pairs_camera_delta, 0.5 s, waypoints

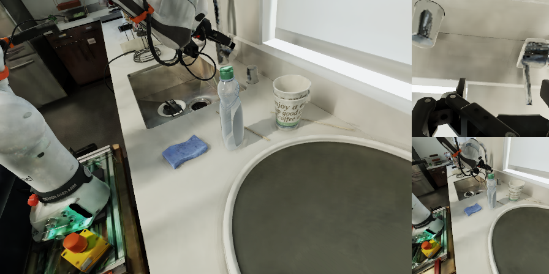R 86 -365 794, 77 14 62, -48 -51 71, 87. Camera 415, -18 -72 -67

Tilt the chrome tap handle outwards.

position x=+21 y=-21 z=+33 rotation rx=+1.6 ry=-0.3 rz=-0.1 grip=+1
